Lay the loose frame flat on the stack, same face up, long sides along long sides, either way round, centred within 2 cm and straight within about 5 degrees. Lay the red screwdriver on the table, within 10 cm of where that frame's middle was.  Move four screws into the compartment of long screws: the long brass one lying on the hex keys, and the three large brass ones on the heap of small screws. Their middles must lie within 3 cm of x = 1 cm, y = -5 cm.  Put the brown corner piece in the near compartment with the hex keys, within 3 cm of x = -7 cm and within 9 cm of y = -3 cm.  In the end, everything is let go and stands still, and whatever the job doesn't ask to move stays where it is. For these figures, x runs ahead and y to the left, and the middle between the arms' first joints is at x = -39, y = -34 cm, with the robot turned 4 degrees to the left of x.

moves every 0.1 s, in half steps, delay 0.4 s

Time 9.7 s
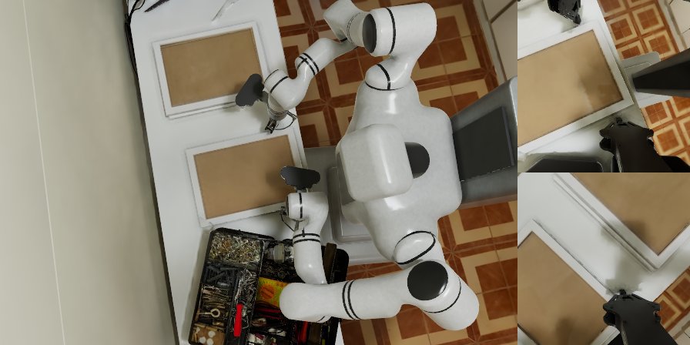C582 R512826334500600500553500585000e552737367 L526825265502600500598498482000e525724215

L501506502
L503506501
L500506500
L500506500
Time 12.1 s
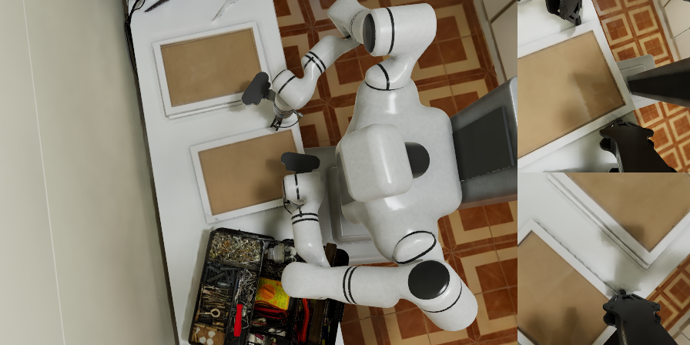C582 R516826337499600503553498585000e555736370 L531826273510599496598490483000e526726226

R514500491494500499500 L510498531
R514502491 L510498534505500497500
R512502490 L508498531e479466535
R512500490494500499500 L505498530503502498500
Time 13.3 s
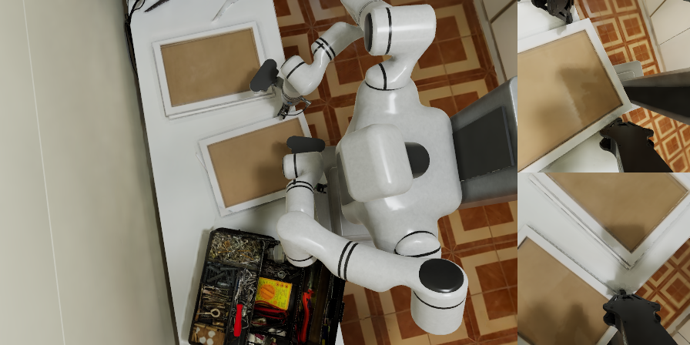C582 R521826345500600503554498584000e561732376 L540826282520598494596479483000e519712244

R506500480 L497500518
R506500480 L497500518
R502488496493500500500 L502486499
R500474514493500500500 L505472478
R505478511491504508500 L487456468504502502500
R512490507490510514500 L467446467502502506500e479482440
R521496496485512514500 L455440474501500509500e483486440
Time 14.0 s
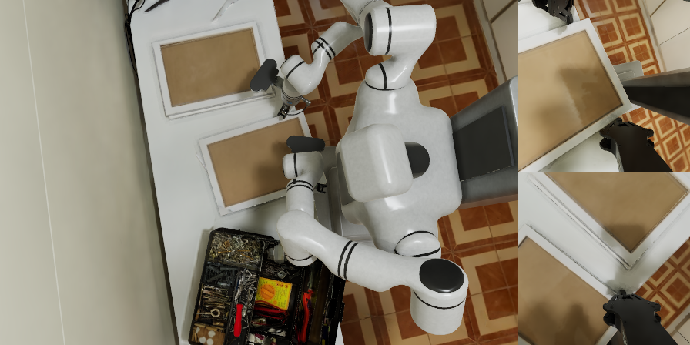C582 R521825345500600502554499584000e562732376 L540825282520598494596480483000e518711244

R514498500491508508500 L477466479
R514496500491508508519 L475466480500498504500
R514494491487510513519 L468452480502500506500
R525496494485514514514 L456442476501500509500
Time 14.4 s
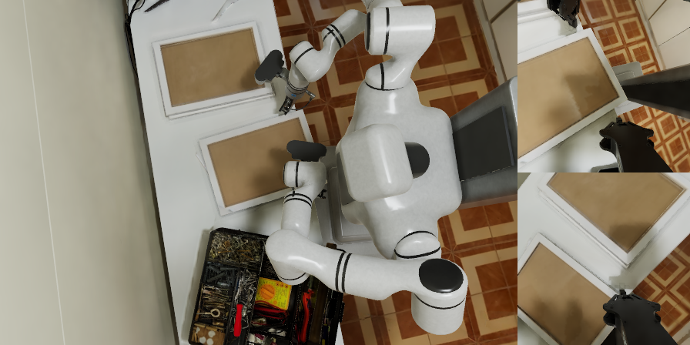C582 R521822345493600493557509582000e569727380 L537815278517598497597483482000e513706235

R519498497491508508500 L470464483502500506500e497490469
R519498497491508508500 L470462483502500506500e497494466
R514494489485510514500 L472452478500500504500
R525496491484514512500 L461442475500500507500
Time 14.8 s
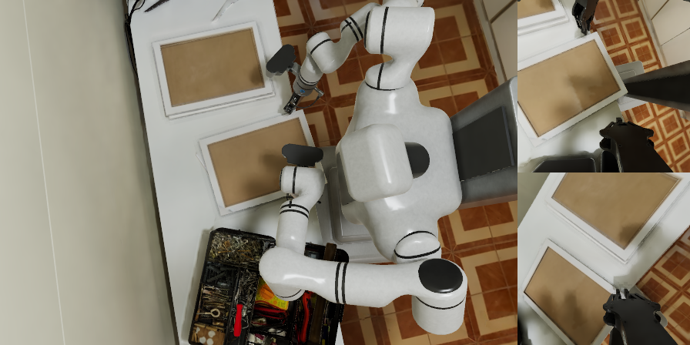C582 R524820344484598486560521577016e581723380 L531807274514599498597486482000e511702228

R521500499490510506500 L472464482499500506500
R518500498491508508500 L471464481502500506500
R515496493487510513500e536470489 L466452477502500506500
R523496492484514512500e533464496 L456444471501498509500
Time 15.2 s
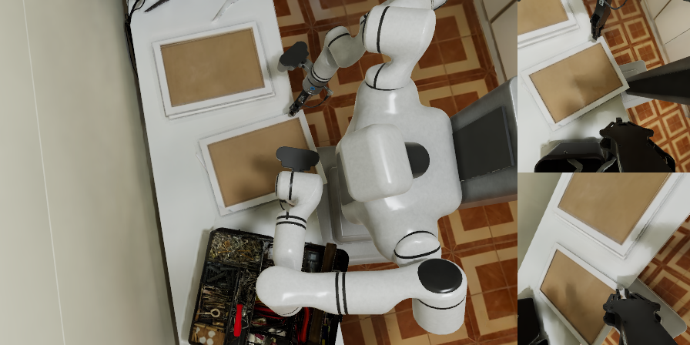C582 R526819342474594478562534570017e591717379 L525797271510600499598490482000e510697222

R518498498490512506500 L471464481500498507500
R516500499491508508500 L473472472e505486466
R514496491488510515500 L467466459500500504500e509484451
R520498494487512513500 L460462448500496507500
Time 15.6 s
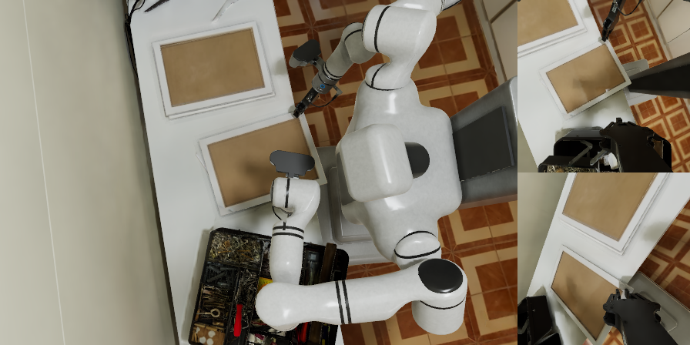C582 R529818340465589472563545563017e597711378 L519788267506600500598494482000e509690216

R510498501492508510500 L476476466
R506500501492508510500 L475486461
R506498491488510515500 L473490446
R514500491486510516500 L466488432501494502500
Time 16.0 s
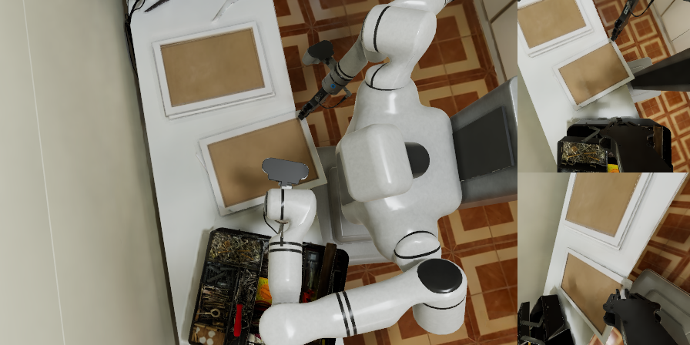C582 R532818338456583467564555554017e597706381 L513781261502600500598498482000e510686209

R505498497492504510500 L478492457501492502500
R508500486495506510500 L481498455500494500521
R513498473494514516500 L478502443500498500521
R527504464491518515500 L470504427500494500517
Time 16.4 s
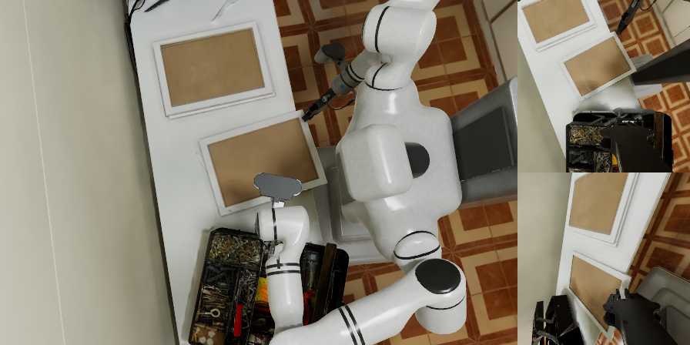C582 R535818336447576464563565543017e594706384 L507778251500600500598500482000e512682200

R516502476492512510500 L481502455
R513504473495510510526 L483502454500494500500e521508470
R514506465495514515526 L478502443e527510464
R521510451491518515516 L472506423497492499500
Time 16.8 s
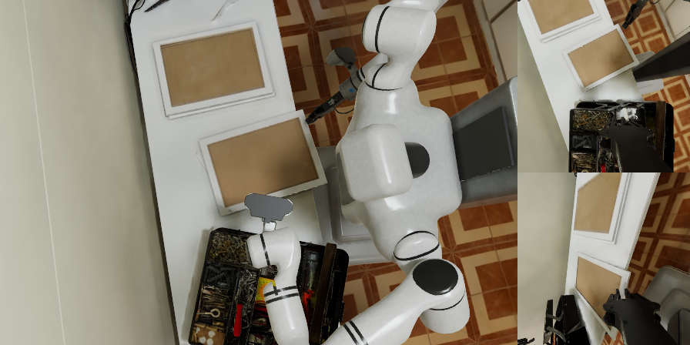C582 R537817333437569464559572536017e595710381 L503777241500600500599500483019e517681191

R510506467492512510500 L483504451497492499500
R511506465495512510500e518530432 L484502456
R514508463495516515500e512542407 L479504445502498499500
R522512446491518515500 L472504426500492500500
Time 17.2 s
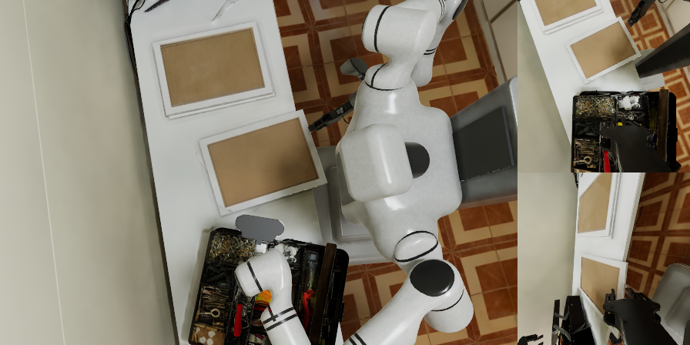C582 R540819328428562468555579527041e598717372 L499778230500600500599500485020e522681184

R507504462493512512500 L482502452500494500500
R497498476498502504500 L483502454
R496496493 L479504445501496502500
L475504431498492501500
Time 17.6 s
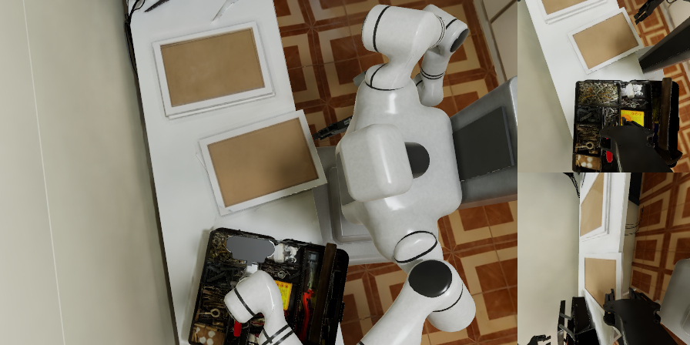C582 R544821322420554473551584518042e600724358 L495778219500600500599500486020e526681180

L484502456
Re504498488 L487502465
Re504498488 L489502467e509512492
L486502464500496500500e508512495
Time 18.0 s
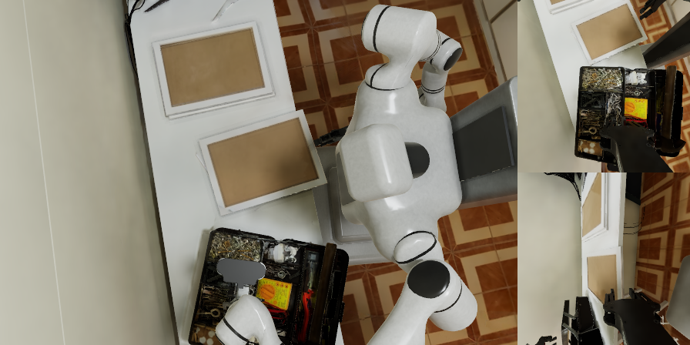C582 R544821318418551475549586515042e599728350 L490779209500600500599500488020e530681177

L492504472
L494504480
L495502484
L496502486
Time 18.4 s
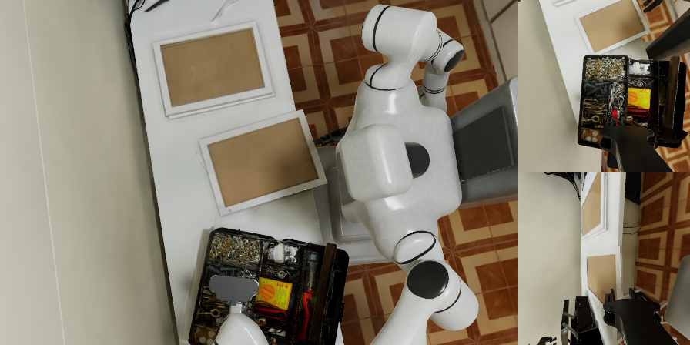C582 R544821318418551475549586515042e600728350 L487779201500600500599500490020e531681175

L496502486500498500500
L496502486
L496502486
L496502490
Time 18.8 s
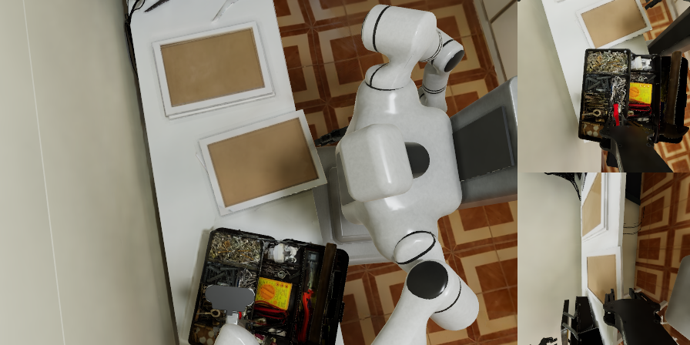C582 R544821318418551475549586516042e600728350 L486779197500600500600500490020e532682175

hold
hold
hold
hold
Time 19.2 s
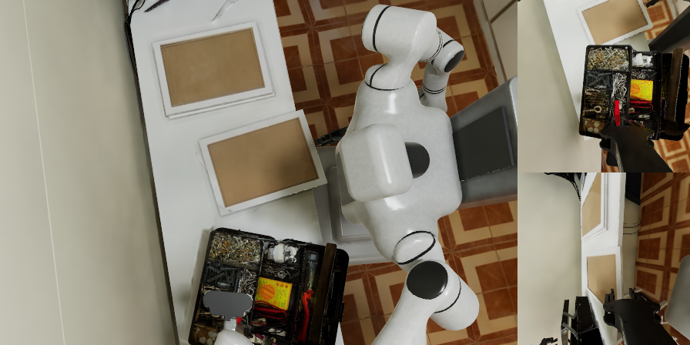C582 R544821318418551475549586515042e600728349 L485779194500600499600500491020e532682175

R488508496
R480514494
R476514492
R486508497
R489506498
R489508498
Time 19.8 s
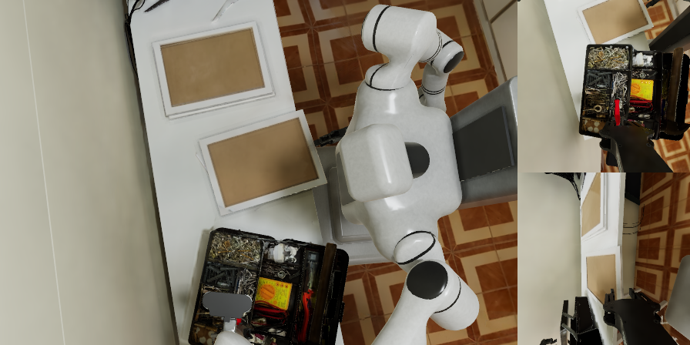C582 R543822318418551475549586515042e599728349 L485780194500600500600500491020e532683175

R486508497
R486508497
R486508500
R487508499
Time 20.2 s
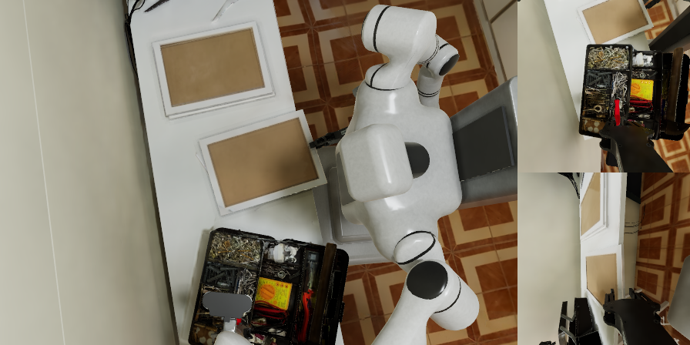C582 R540824317418551475549586515042e597730348 L485780194500600500600500491020e532683175

R493504500500498500460
R497502499500498500460
R499500503500500500471
R499500503500500500482
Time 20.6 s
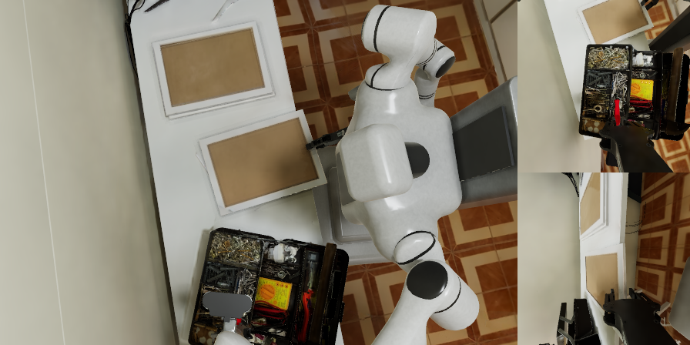C582 R538825316418551475549586515042e596731348 L485780194500600500600500491020e532683175

R501502502500500500482
R501502502500500500482
hold
hold
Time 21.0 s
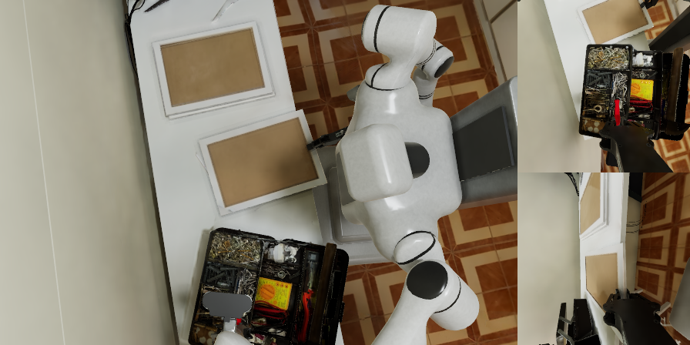C582 R537825316418551474549586515018e596732348 L485780194500600500600500491020e532683175

hold
hold
R500478500499500506490
R497456499496500512490
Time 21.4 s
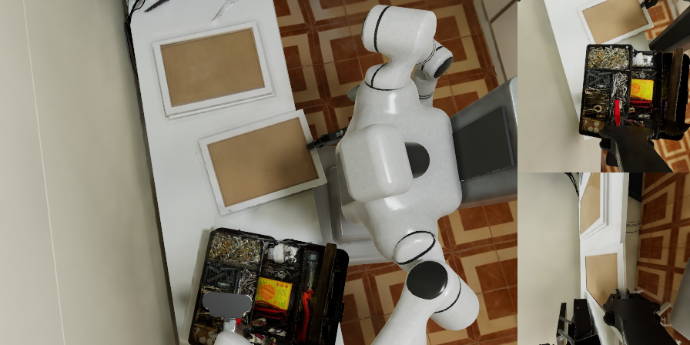C582 R537825316418551474549586515018e596732348 L485780194500600500600500491020e532683175

R496440500495500518490
R494438499496500519485
R491430496494500520486
R490426495493500519488
R491422496495500515489
R492420498498500508491
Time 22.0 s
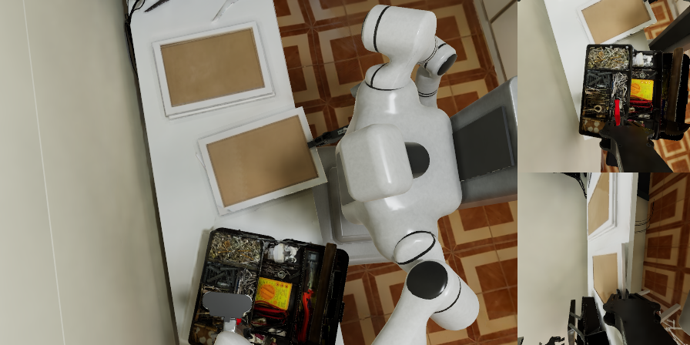C582 R536817316414543473541590513014e597730349 L485780194500600500600500491020e532683175

R493420507499500503492
R492422517500500500493
R480444539499500503493
R471470559499502503493
